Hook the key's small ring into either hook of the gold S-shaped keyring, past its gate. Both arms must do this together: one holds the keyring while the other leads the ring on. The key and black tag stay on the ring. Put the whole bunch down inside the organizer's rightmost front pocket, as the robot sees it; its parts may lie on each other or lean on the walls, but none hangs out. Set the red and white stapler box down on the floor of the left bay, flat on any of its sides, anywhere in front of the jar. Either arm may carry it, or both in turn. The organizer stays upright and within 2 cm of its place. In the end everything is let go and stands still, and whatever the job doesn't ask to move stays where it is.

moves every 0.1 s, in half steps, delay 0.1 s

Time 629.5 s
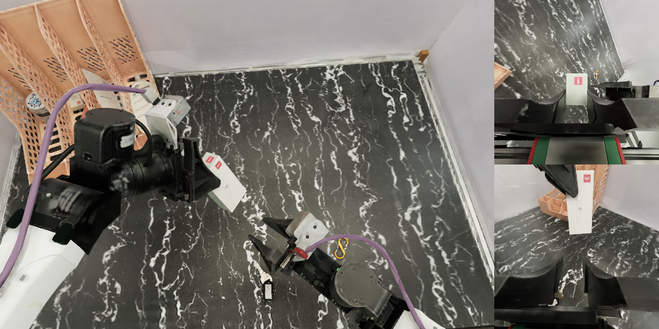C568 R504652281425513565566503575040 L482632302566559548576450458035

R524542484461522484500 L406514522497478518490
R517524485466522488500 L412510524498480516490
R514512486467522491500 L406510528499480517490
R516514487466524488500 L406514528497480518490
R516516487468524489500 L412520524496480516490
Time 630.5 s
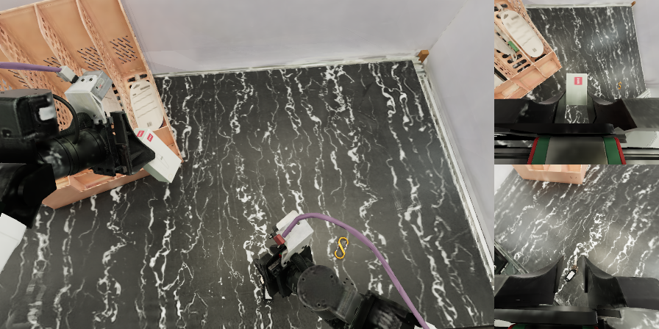C568 R507661271441552562578517560040 L452631314544564563590463476035

R515514485468522489500 L413526527493480517490
R514520482467524486500 L408528529493478517490
R517528479466524484500 L406530528491478516490
R517528481468522484500 L412530524492480514490
R517526481468522484500 L405530525491478516490
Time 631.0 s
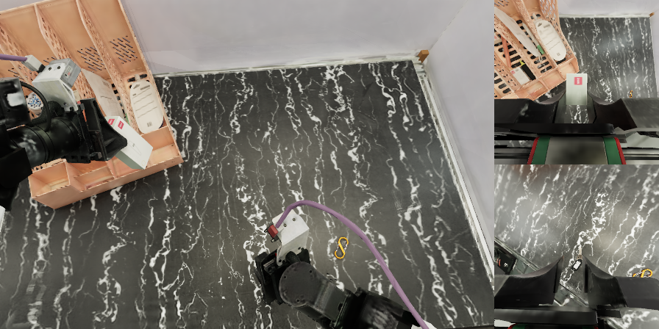C568 R508663266450567555584522550040 L438632320532566568594470486035

R517524481465524485500 L403530525491478516490
R513520479469522487500 L410528523492480514490
R511522474467520486500 L406528524492478514490
R511524468462520486500 L402530522491476516490
R510522472464518487500 L410528519492478514490
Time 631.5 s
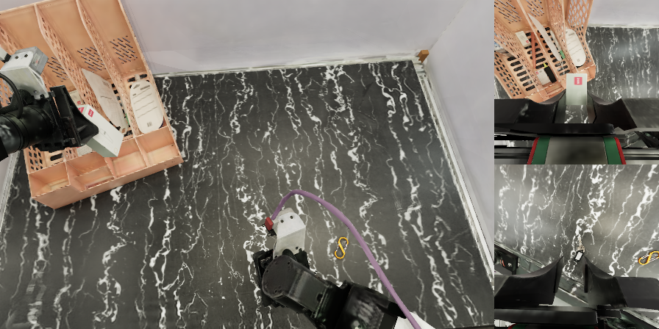C568 R509666262461580546590522537040 L423632327519567571597476496035

R510524470462518486500 L405530515493474517490
R511526468460520486500 L400532511492472518490
R511522474467518486500 L412528509493474517490
R511526474463520485500 L403526509496470520490
R513528475461520484500 L397524507498468521490
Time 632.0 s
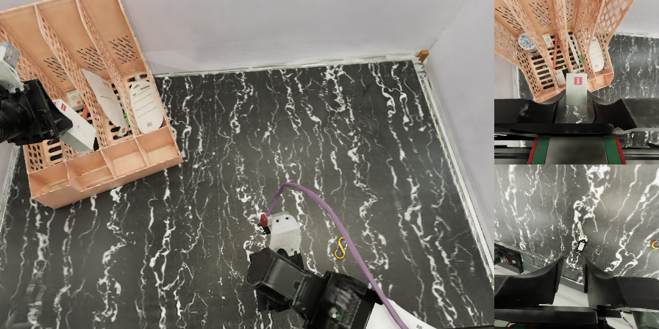C568 R510669256471590532594521526040 L408634330505569572598483509035

R510526480467520486500 L409522505499472519490
R511530483467520486500 L410522508499472519490
R515530491470520488500 L417522507499474517490
R512528496472518490500 L423520507499474517490
R512526498476516490500 L428516507500476515490
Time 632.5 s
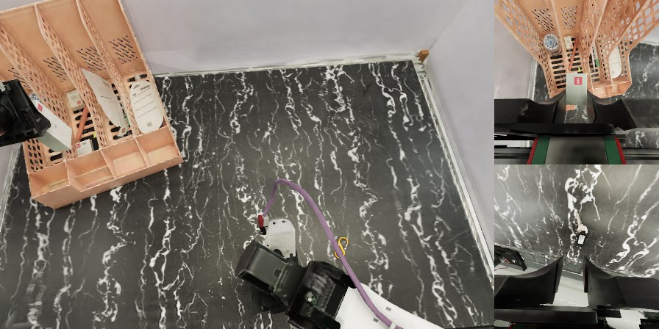C568 R510674252480597516597517516040 L396636331490569572597491522035

R509520499480514492500 L438514504501480513490
R506518500482514492500 L445514503500482511490
R507518503483514493500 L449514503500482511490
R509520504483514493500 L451516503498484510490
R509522504483514493500 L451516503498484510490
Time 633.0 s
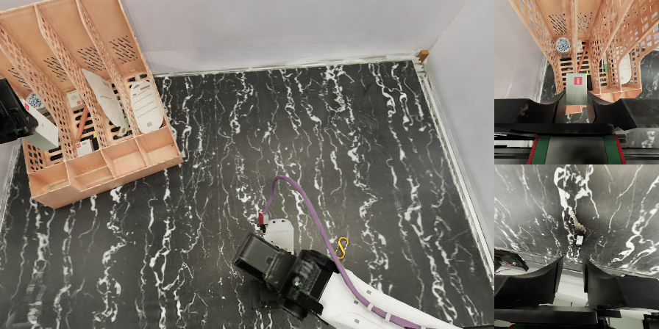C568 R510678251484598508598515510040 L390636332482567572596496528035

R507522505482514492500 L451516503499484508490
R507522505483514493500 L452514502501484509490
R508516506486512492500 L459512500501486509490
R509508504490510494500 L465512501499488508490
R509504504493508495500 L470514498498488506490
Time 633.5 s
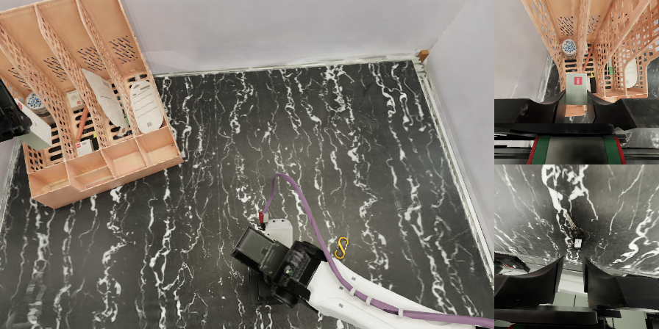C568 R510681251487599501599513506040 L387636332477567571595498532035

R509502504495508496500 L473516497498490506490
R511504505495508496500 L473514497498490506490
R511504505495508496500 L475516498498490504490
R509504504495508496500 L477516499498492504490
R506504502497506497500 L484516498497494501490
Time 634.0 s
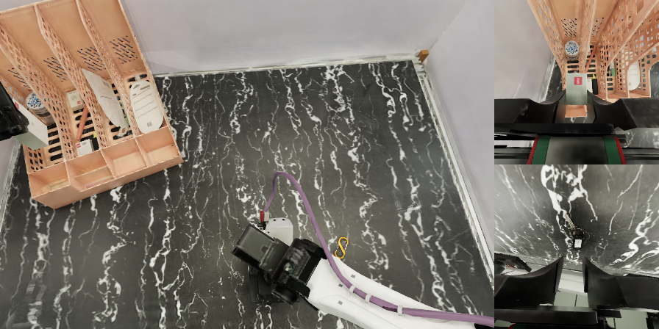C568 R511681251487599501599513504040 L385636332474566571594500534035

L491512496
L499510497
L503506497
L503506497
L503506497
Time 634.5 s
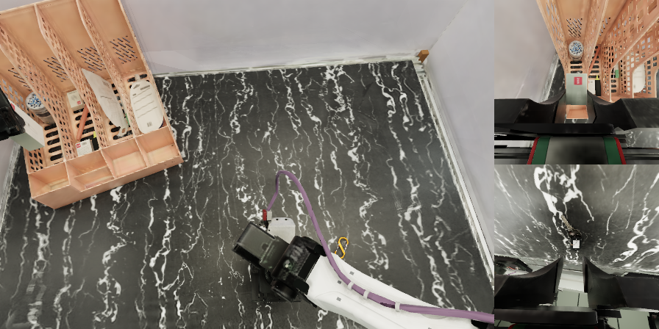C568 R511681252488599500599512502040 L383637332472566570593501536035

L503506497
L503506497
L503506497
L503504497
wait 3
R502506501500502500500 L502516494
R502512501 L502534490500498500490
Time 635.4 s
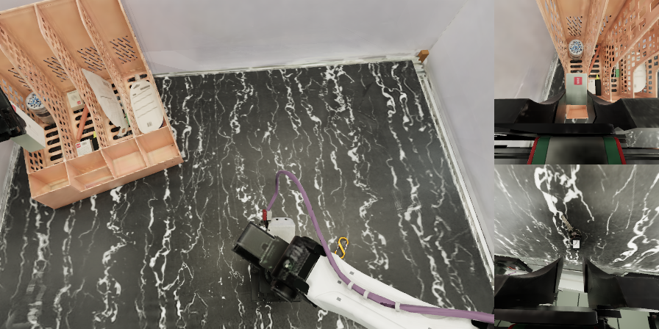C568 R511681252488599500599512502040 L383638332472566569593501536035

R502520501500506500500 L502558490
R504530502498508499500 L500562496
R504532502498508499500 L496550505511498505490
R506532500 L494536515515498506490
R506528500 L492524520515498506490
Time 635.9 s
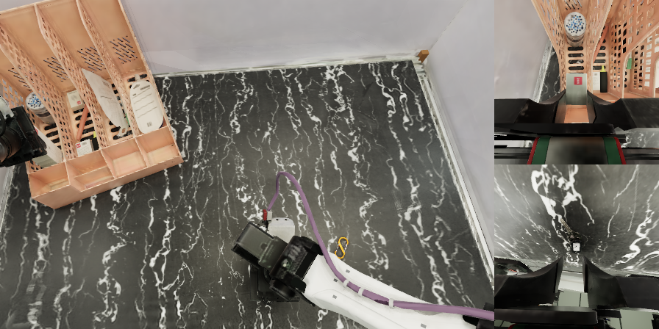C568 R511684252489599500599511500040 L384656328474572565593501536035

R504520500 L491500522515498506490
R507520499 L492502520513498505490
R508520497 L494514515509498504490
R510522498 L496524509506498502490
R510522498 L495526507
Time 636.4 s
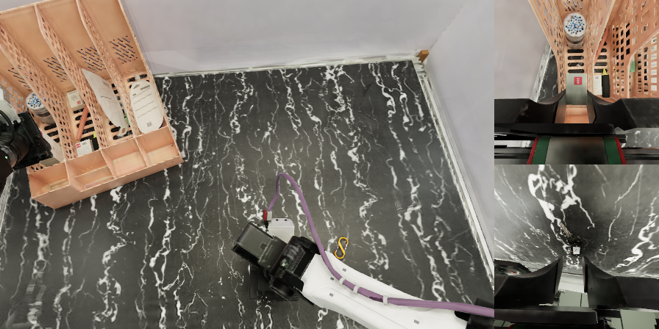C568 R511685252488599500599512499040 L384660329473568568593501536035

R508520497 L496522509
R508518497 L496512509
R508518497 L496510509
R510518496 L497512507
R510520496 L495516507
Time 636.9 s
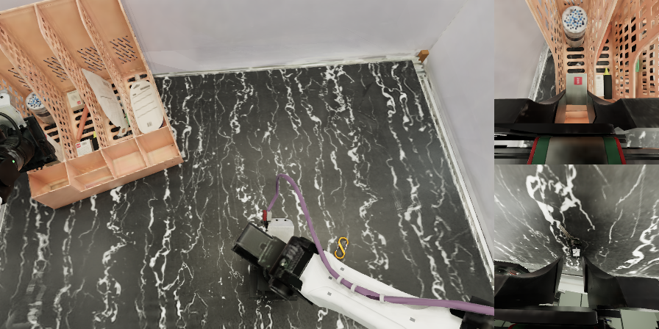C568 R510686252488599500599512499040 L383664330472567569593501536035

R510520496 L496520505
R508518497 L496514505
R509516495 L498508504
R509514495 L497506503
R510514496 L497506501
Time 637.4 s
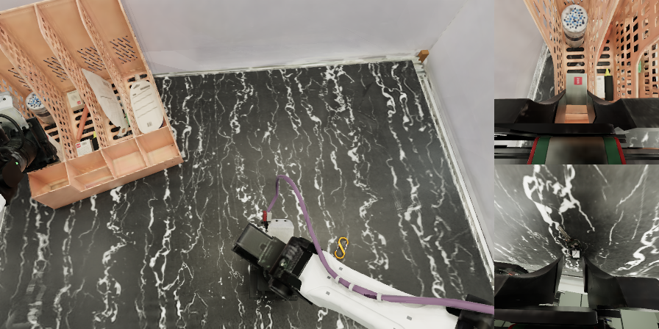C568 R510687252488599500599512499040 L383666330472566569593501536035

R510514496500502500476 L497506501500498500520
R508510497500502500476 L497506501500498500520
R503504499500502500483 L497506501500498500519
R498502499502500501494 L499510497
R498502499502500501494 L500512494
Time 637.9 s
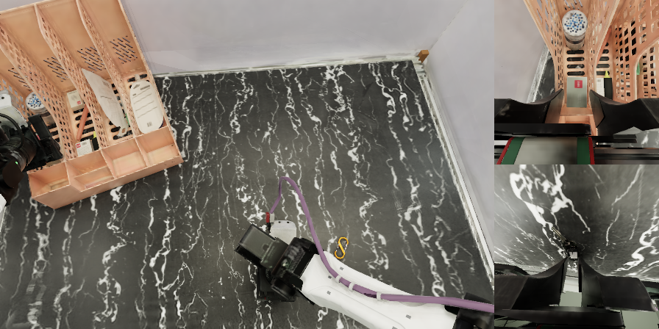C568 R512689252489599499599511498021 L383665331472565571593501536053

R498502499502500501494 L502512494
R497502501502500501504 L502508494
L502506494
L502504494
L502504494
L502504496
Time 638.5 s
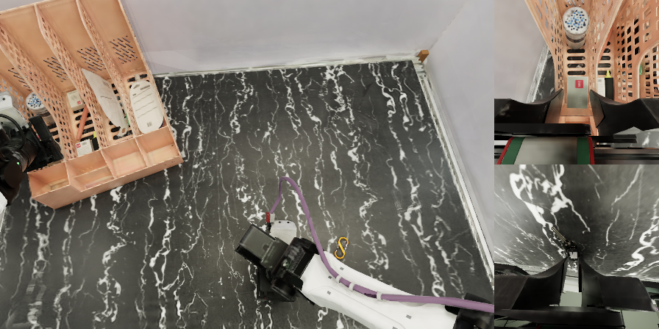C568 R512689252489599499599511497021 L383666331471565570593501537053

hold
hold
hold
hold
hold
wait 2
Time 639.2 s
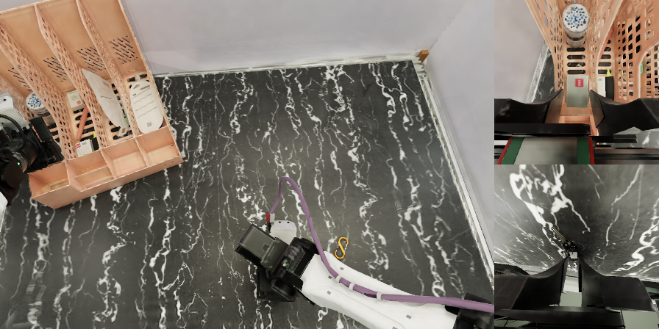C568 R512689252489599499599511497021 L383666330472566569593501537053

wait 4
R499488502511490500500 L505486493
R498472504522482500500 L507474483
R498454504533472499500 L516452468
R500436506544462499500 L523428455
R499426513548458498500 L533408453509506499464
R505428519551458497500 L542400457515512500464
R512436522551458493500 L556422460516522498474
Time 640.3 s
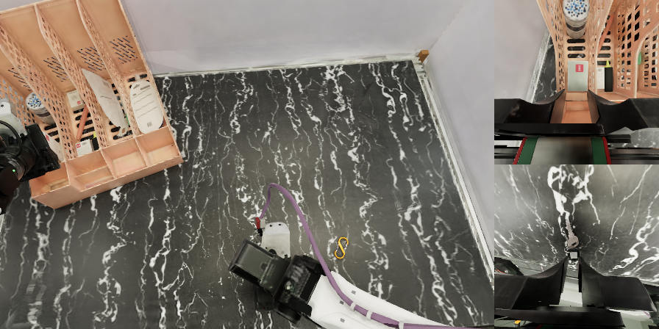C568 R510682251486598514598513514021 L386662324472568568593501537031

R515444526552458489500 L570448462516530494500
R514448528552458489500 L581466467514536493500
R510448532554458490500 L585468473518542492500
R506446537555458493500 L590458481525544493500
R501444539556458495500 L594450487528548494500
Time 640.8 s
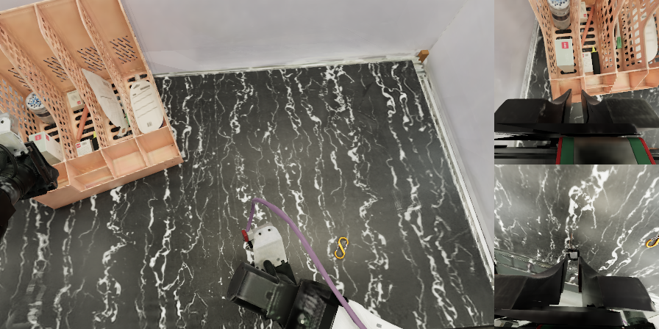C568 R511675253483593534592503538021 L396659313485567572597494526018

R498444542555458497500 L595444490531548493500
R495442543557458498500 L595444490533550494500
R492442544557458498500 L594446487533550494500
R490442546559458499500 L596450483531550493500
R488438545558458500500 L598450484531550493500
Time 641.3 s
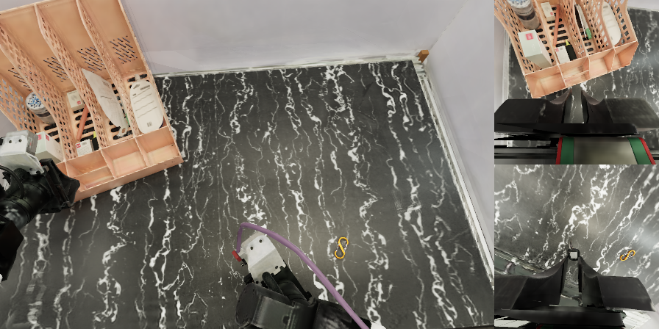C568 R512671258475582551580489559021 L410656307506561579599486503018

R485436546558458500500 L598450482531550493500
R483434545558458500500 L599452481531550493500
R480432544559458503500 L598454478531550493500
R479432541559460503500 L596454477531550493500
R479428541559460503500 L597454475531550493500
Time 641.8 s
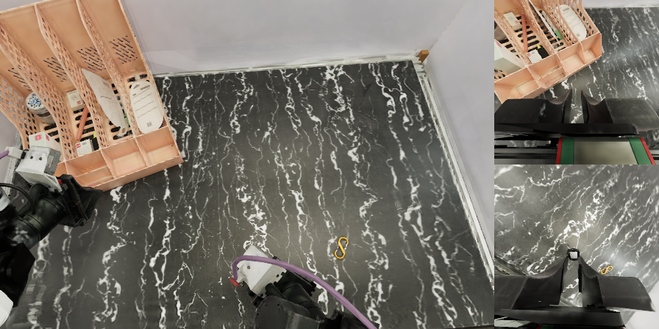C568 R513667263462568562563471572021 L424654301529552581596480479018

R475424539559460505500 L598454473531550493500
R477422540559460505500 L597454471532550492500
R477422540558460507500 L597456469532548492500
R475422539558458507500 L596456468530548491500
R474422537557458509500 L596458466530548491500
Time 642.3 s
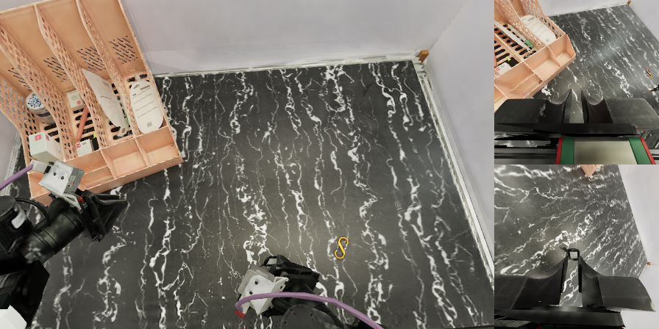C568 R512662268447552567545450574021 L439652295550541576587477456018

R473420534557456509500 L594456466530548491500
R470418531557456509500 L592458462530548491500
R471414529557454509500 L592458460530548491500
R470414526557454509500 L592458460531548489500
R471414523558452511500 L591460458531548489500
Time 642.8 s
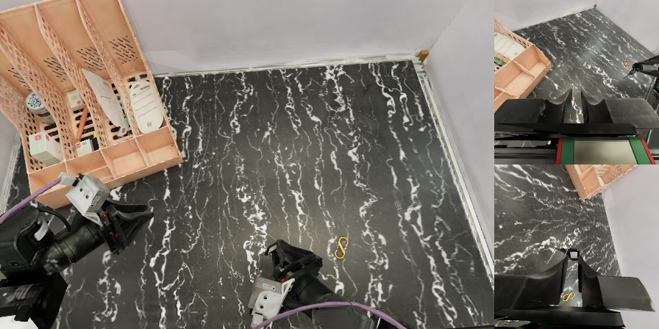C568 R512658273433537564527432568021 L454650289569531566573478435018

R470414520558452511500 L589460457529548488500
R468414515559450509500 L589460457529546488500
R464416513561450510500 L588460454527546487500
R466422510560450507500 L588466454525546487500
R467434506560450506500 L586470455523546486500
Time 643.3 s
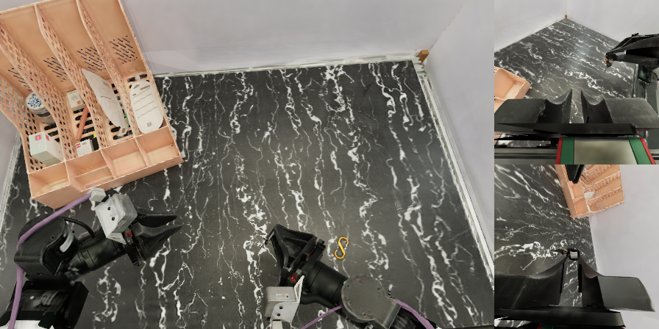C568 R510652279418522554513417554021 L469646283584520550553484417018

R466432503560450506500 L583474457521544487500
R464434498560450507500 L580476458521544487500
R465436496558452507500 L574474462521542487500
R468438493551460508500 L555476471517534490500
R469440491548464509500 L546478478517530490500
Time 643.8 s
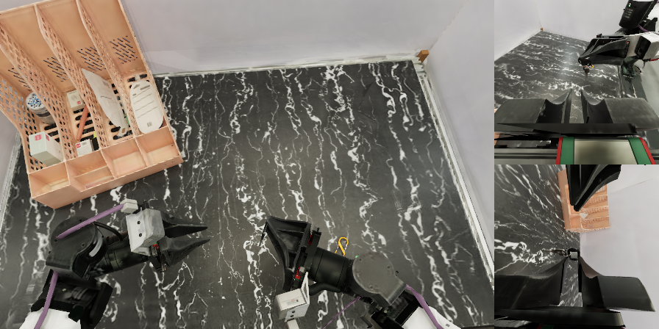C568 R507650281408513536501407536021 L482645277595511530532488406018

R470440494546468510500 L542476483517528490500
R471442497544470510500 L543476485516528492500
R474444500540476508500 L540474488516526492500
R478440502535482510500 L529466493516520494500
R479444504535482510500 L527462498516518492500
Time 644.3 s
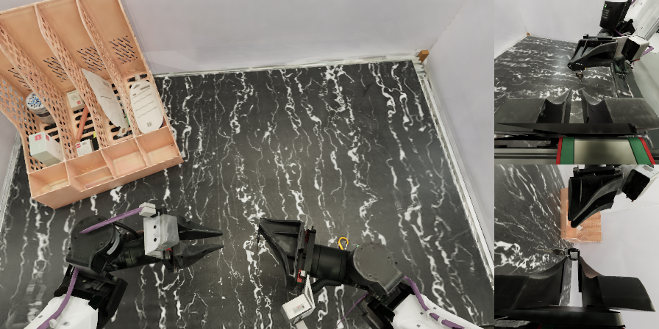C568 R504648279403508522497403522021 L488647274598507519520490402018

R480452507533482509500 L527466498516518494500
R479456509534482508500 L531470498514520493500
R478456506536480508500 L532472496514520493500
R481452505534482508500 L528472496514518493500
R485454505527488507500 L521472496513514495500
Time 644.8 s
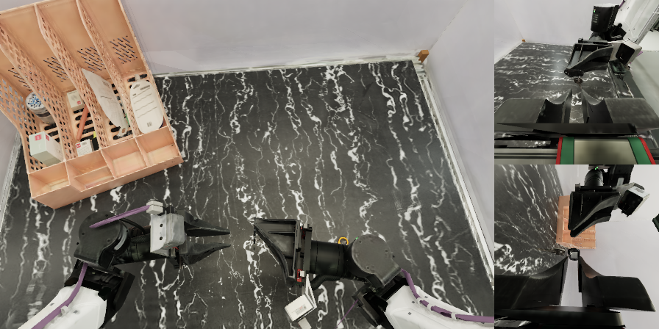C568 R502647279401505514496401513021 L491646275599504513513493401018

R489456506523492507500 L514470497513512495500
R489460506518494508500 L512470496510510496500
R491460507517496507500 L512472498510510496500
R492462510517498507500 L512474498510508498500
R494470508513498505500 L510480498508506497500
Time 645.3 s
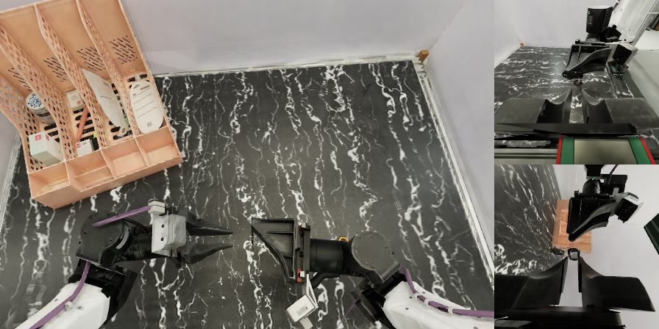C568 R501645279401503510497400506021 L492644274599502510510496401018

R498480506509500504500 L506490496504504500500
R499490502 L503496497
hold
hold
hold
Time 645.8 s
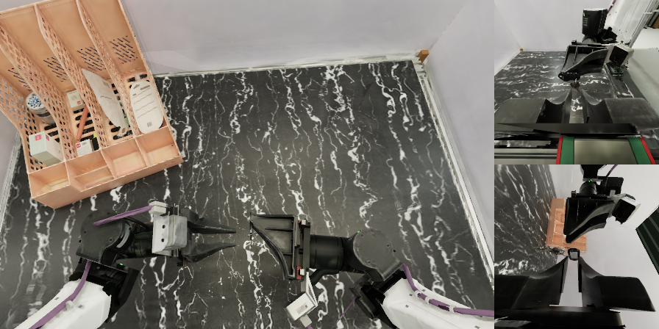C568 R501642280400501509499400501021 L494642274600501507507498400018

hold
hold
hold
hold
L499496502
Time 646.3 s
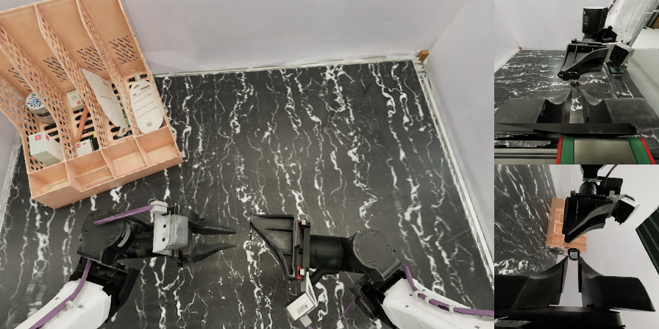C568 R501642280400501509499400501021 L494643274600502507507497400018

L499494502
L499496502
L499496502
hold
hold
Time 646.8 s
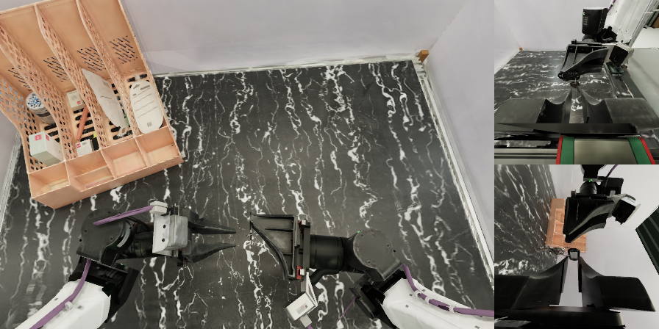C568 R501642280400501509499400501021 L494642274600502507507498400018

hold
L510500502
L518500503
L520500504
L519502506
L518508510
L518512510
L520514508
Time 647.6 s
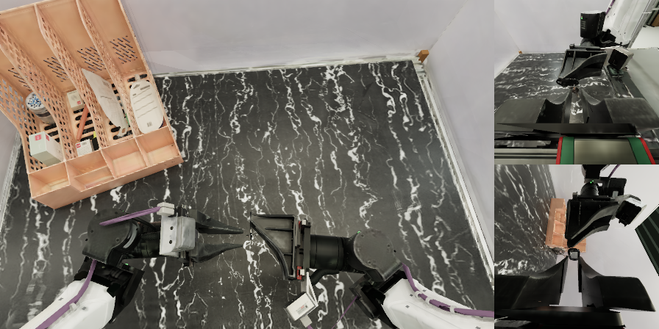C568 R501642280400501509500400501021 L497641273600501506506500400018

L520516510494496500500
L515518511494496500500
L509516510496496500500
L504512510
L503510508
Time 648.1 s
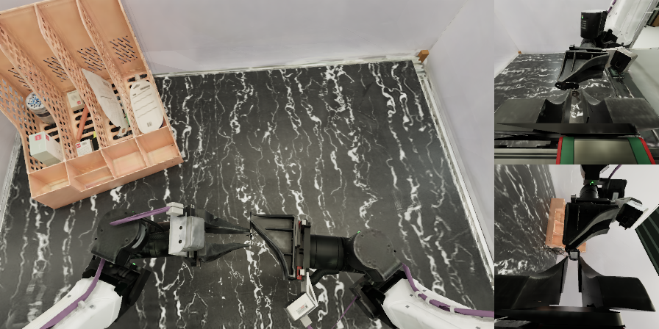C568 R501642280400501509500400501021 L500641274600501506506500400018

L503510508
L504510506
L502510505
L501506503
hold
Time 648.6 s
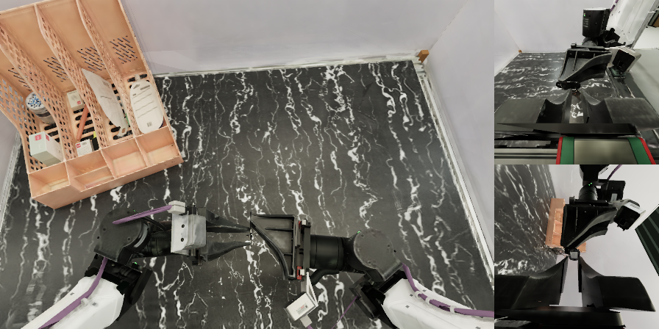C568 R501642280400501509500400501021 L500642275600501507507499400018

hold
hold
hold
hold
L500502500497502501483
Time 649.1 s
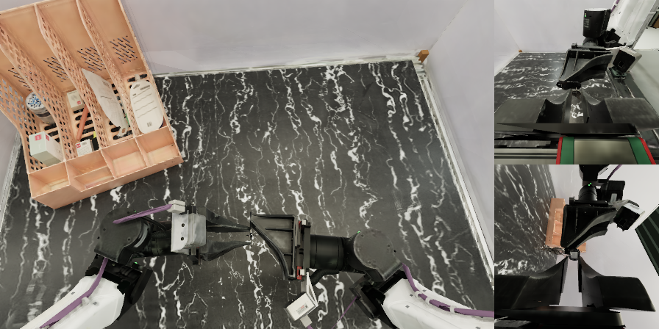C568 R501642280400501509500400501021 L500642275600501507507499400018

L500502500497502501483
L500502500500502500491
hold
hold
hold
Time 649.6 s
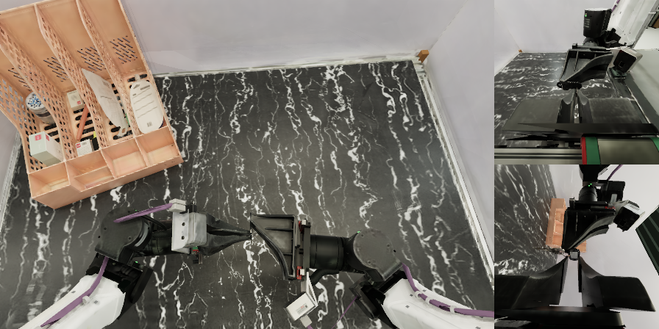C568 R501642280400501509499400501021 L500642275600501507507499400002

hold
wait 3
R500500500500500500522
R500500500500500500522
R500500500500500500517
hold
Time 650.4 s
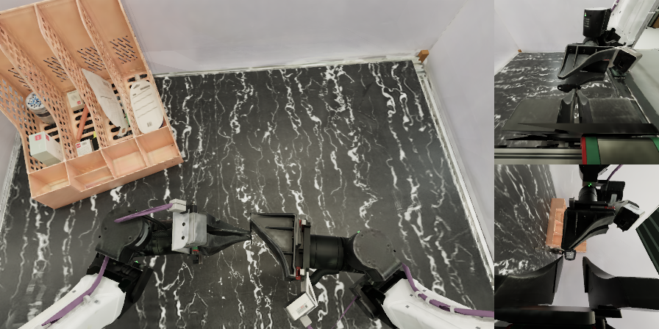C568 R501642280400501510499400501042 L500643275600501507507499400002

hold
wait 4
R506500500487508501500 L494498500496496505500
R513500501476516501500 L487500499492492508500
R519502501462524502500 L479500498488486512500
R521512496452528500500 L474494500489482515500
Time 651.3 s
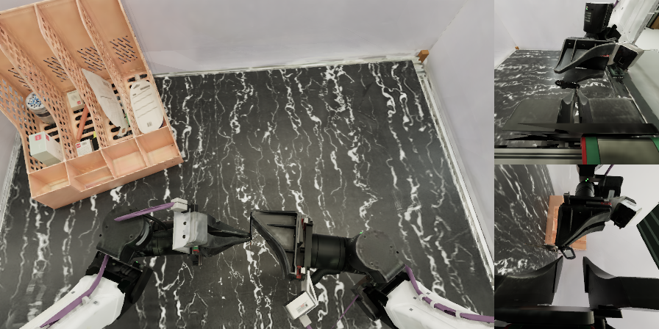C568 R502639281401499514501400504042 L500643274600503507507495400002

R524534495443528496500 L466498503488480519500
R525548497438530494500 L462506508484478522500
R527556503436532493500 L459512511482476523500
R528562501434534492500 L456514512482476523500
R528564501434534492500 L453514509482478523500
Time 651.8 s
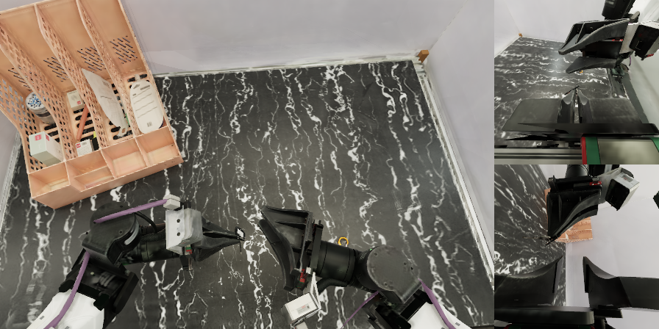C568 R505635281404501529507404527042 L495642274598513516517489402001

R528564501436534493500 L450512510482478523500
R528560501437534495500 L449510507484478524500
R527554503439534496500 L448510505484480524500
R525544502441534497500 L446510504484480524500
R523534503444534499500 L446510504484480524500
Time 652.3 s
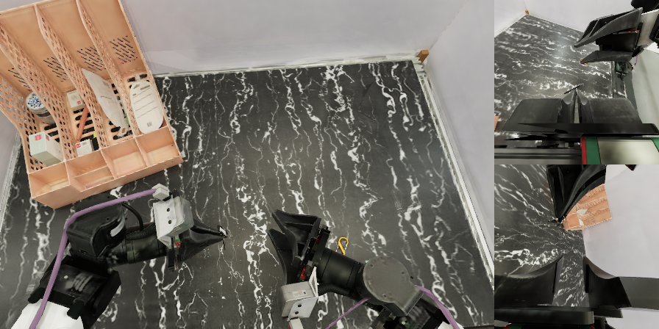C568 R510642280412514545514417555042 L487643276593526525530481407001

R523534501444532499500 L445512503484480524500
R524538499444532499500 L446512499484482524500
R525540497444532499500 L444508499484482522500
R524538495444532499500 L444506499486482522500
R523536492444532499500 L445506497486482522500
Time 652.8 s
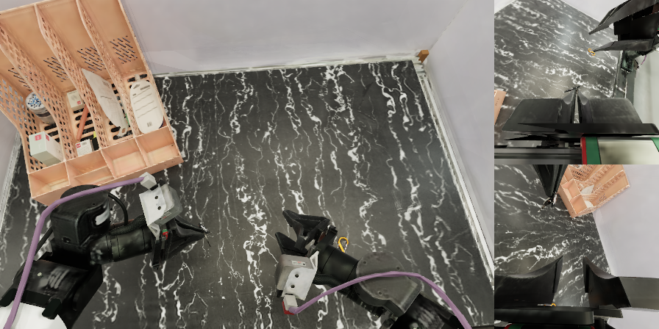C568 R514644281421529555527436572042 L479644278586540532543475413001

R523534492446532499500 L445504497486484522500
R523534492448530500500 L448504496486484522500
R519536491452526500500 L452504495487486521500
R517536490460522498500 L459506494489488517500
R511532494468516498500 L469506491492492514500
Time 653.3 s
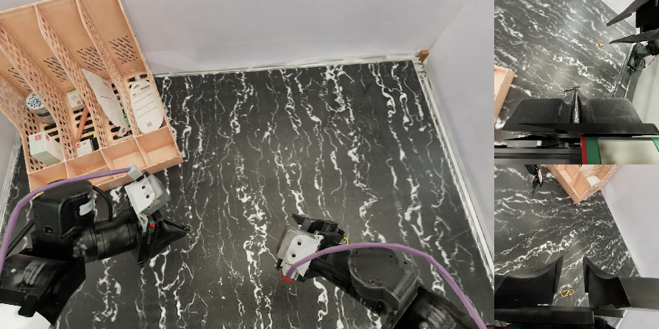C568 R517646280431543558542458580042 L471644279578551536554473421001

R510532496473514497500 L473506493493494512500
R510528498476514496500 L474502496495494513500
R509524499475514498500 L472500499495494511500
R510522502475516498500 L472500499495494511500
R510520502477514499500 L473504497494494510500
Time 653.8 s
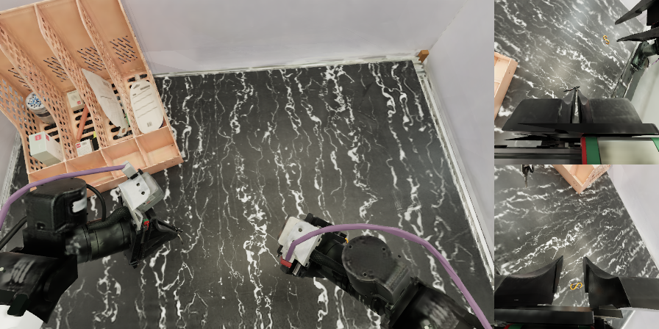C568 R519649279435551557548469582042 L467645278573557537559473424001

R508520501482510497500 L480506496494496508500
R506518502488506497500 L486506496497498507500
R503516503493504497500 L488506497498500506500
R502514505494504498500 L490504498
R502514505494502498500 L492502499
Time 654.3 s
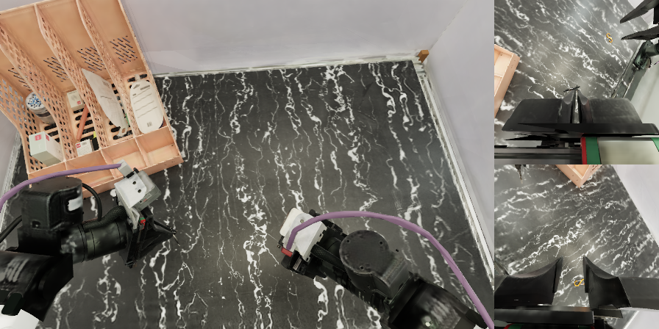C568 R520650279438555556552475582042 L465645278571559538562472426001

R500512504 L492500499
R501504503 L494500500
L496500498
R498496499 L498502499
hold
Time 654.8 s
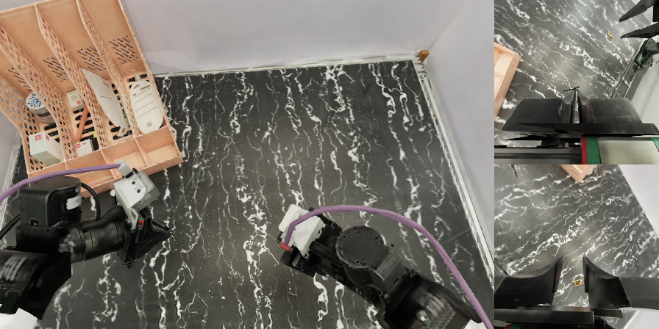C568 R521651279439557556553476582042 L464645278570561537562473426001

hold
R505504498487508501500 L486500503496494505500
R512508498474518500500 L472502504491490511500
R516514498462524502500 L459504505488486514500
R520522493454528501500 L454508502484484517500
